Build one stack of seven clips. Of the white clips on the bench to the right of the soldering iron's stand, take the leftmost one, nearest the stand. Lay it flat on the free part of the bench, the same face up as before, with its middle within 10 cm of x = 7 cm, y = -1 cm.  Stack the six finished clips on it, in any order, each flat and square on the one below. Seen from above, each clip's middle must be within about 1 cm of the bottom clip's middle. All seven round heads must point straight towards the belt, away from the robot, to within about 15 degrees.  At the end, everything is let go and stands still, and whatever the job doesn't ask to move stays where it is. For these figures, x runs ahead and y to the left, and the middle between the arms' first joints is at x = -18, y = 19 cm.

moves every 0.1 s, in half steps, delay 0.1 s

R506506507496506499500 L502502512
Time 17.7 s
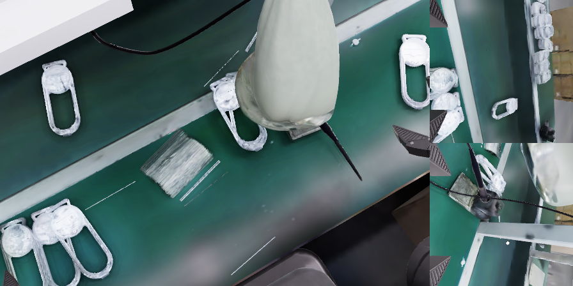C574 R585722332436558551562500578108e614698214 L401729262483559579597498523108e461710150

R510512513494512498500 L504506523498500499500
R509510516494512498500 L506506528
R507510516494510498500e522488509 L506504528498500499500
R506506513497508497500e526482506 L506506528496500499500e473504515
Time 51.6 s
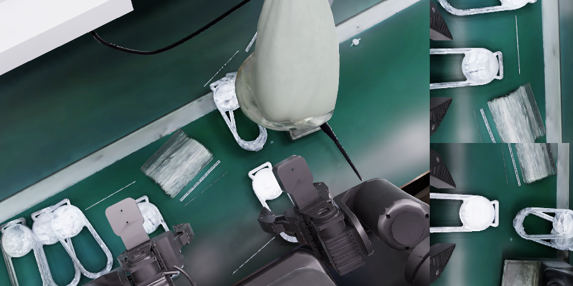C574 R536754294482592534588500548081e622701246 L473755276490596527592498539082e403674216

R524498482495494496500 L496496505509524499500
R523498479495496496500 L496496505507524498500
R523498479495496496500 L496498505507522498500
R523500479495494496500 L493496508509522499500
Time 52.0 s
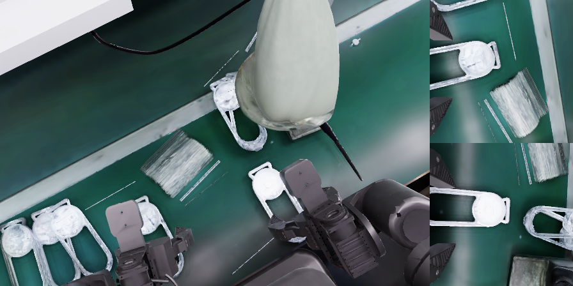C574 R540753290483594531586499551081e626697246 L474754277497594534597495522082e400670213

R525500480497494497500 L493500506507524498500
R525500480495496496500e529466507 L493498508507524498500
R526500478495496496500e530466512 L491498507507522498500
R514500486 L491500505504512500500
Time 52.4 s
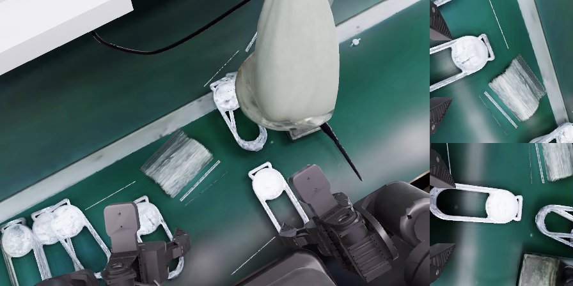C574 R545753287485595527584498554081e630692246 L474753278506592539600492504082e398666209

R515500484497496497500 L491500505504512500500
R519498484497496497500 L498500506505520498500
R523498481495494496500 L493500508507522498500
R524500477494494498500 L493500508507522498505
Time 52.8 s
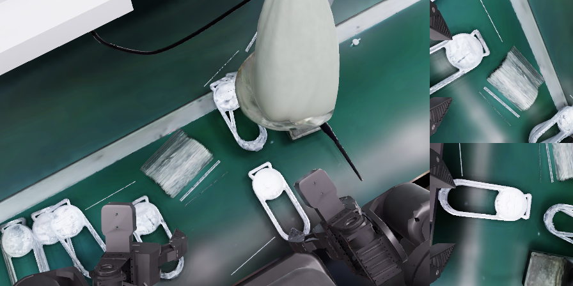C574 R549753283487596525582497557081e634687247 L473753280514589543599490488082e396663206

R523500479494496498500 L491500505507522498505
R526500478495496496500e521468502 L493498508507522498500
R525500480495494496500e520468504 L493500506506522500500
R527498481495494496500 L493500508506522500500
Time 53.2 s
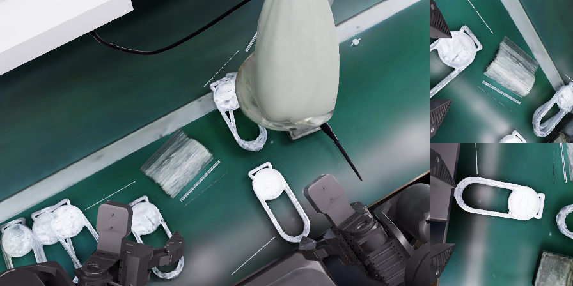C574 R554753280488597522581497559081e637682246 L473753281521587544596490473086e396661204

R525498480495496496500 L491500505507522498500
R515500484 L491500505504512500500e499502487
R516500487497496497500 L493502502503512499500
R521500485495494496500 L498498506505520498500
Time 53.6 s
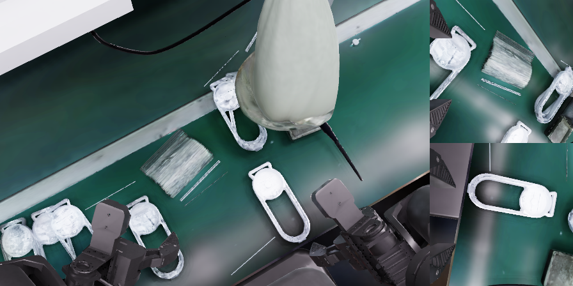C574 R558753277490598519579496562081e640677245 L473752282530585544590491458086e395659202

R526500484493494495500 L493500508507522498500
R529498488494498498500 L493500508507522498500
R529498492 L491502505507522498500
R531500493 L493500508507522498500
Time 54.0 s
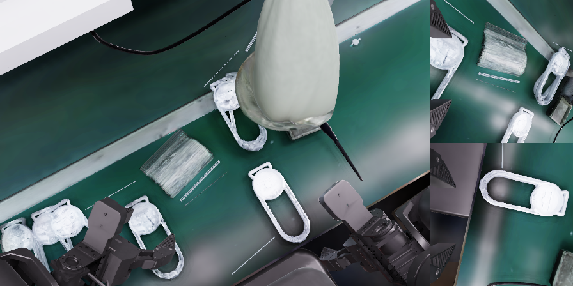C574 R564753275491598516577497564081e642673242 L472752284539581543581492442086e395659201

R530500495498504499500 L493500506505520498500
R529498498500506500500 L493500506505518498500
R525498503502506501500 L493500506507518498500
R520500499500506500500 L494500504504516500500
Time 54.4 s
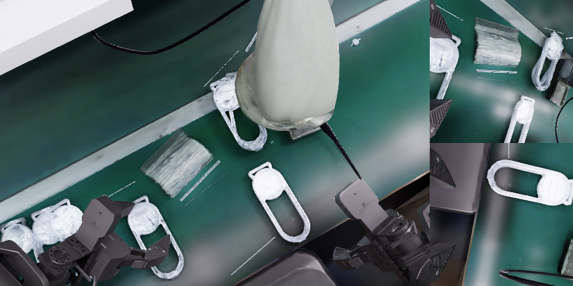C574 R569753276491598516579497561081e642669234 L472751285546579541571494430086e395658201

R517500500500506500500e493498467 L494500504503512499505
R516500504e493500467 L496500505504512500505e501510496
R513498505499504502500 L497502503504512500500e501510496
R513500505502506501500 L497500503503510499500
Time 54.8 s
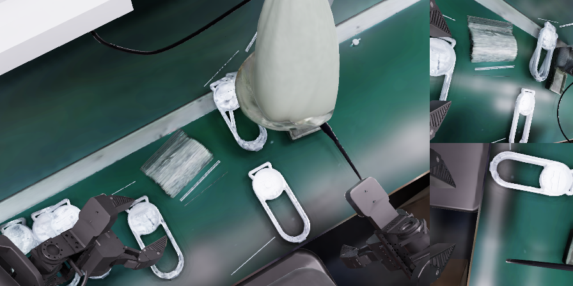C574 R572753276491598516581498559081e641668229 L472751285550578538565496424090e395659201

R516502504 L496500505503508499500
R509500499 L499500504503508499500
R508498501499502502500 L497502501501506498500
R508500501 L497502501500506500500
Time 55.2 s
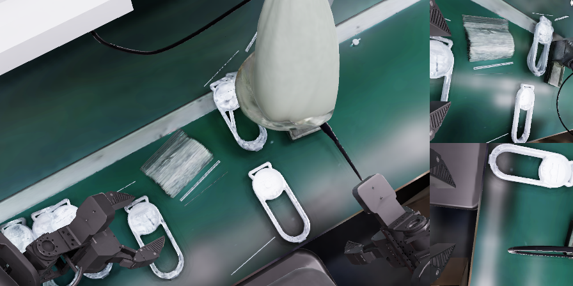C574 R574753277491598517582497557081e641667225 L471751286553576537560497420091e395659201

R510500502500504500500 L497502501502508501500
R508500501 L499500502503508499500
R508500501 L497500501503506499500
R509500504 L497502501502506501500
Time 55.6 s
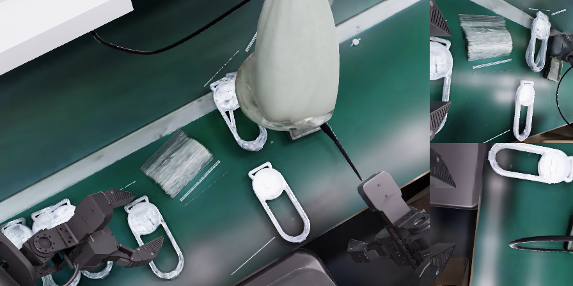C574 R575753278491598518583498556081e641667223 L471751286556575535555498417091e395659202

R510502502500504500500 L498502499500508500500
R510502502 L499502502501508498500
R508500501 L497500503503506499500
R510500502500504500500 L497502501503506499500
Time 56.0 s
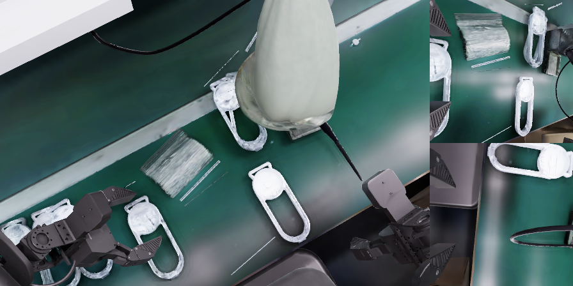C574 R577753279491598518584498555081e640666222 L471751287558575533551499414091e395659203

R510502502 L498502499500506500500
R506502500 L498504499
hold
hold
